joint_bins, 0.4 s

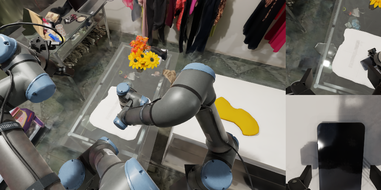R joints -33 -125 -107 -38 90 125, 427 116 20, 0 0 -100, -93 -36 0, 88. L joints -45 -53 -110 -85 70 41, 373 362 501, 48 0 -88, -1 -100 0, 88. Camera -95 -11 1031, 56 2 -83, 1 -100 -2

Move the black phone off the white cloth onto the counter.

128 127 127 130 128 128 255 128 128 128 128 128 128 255
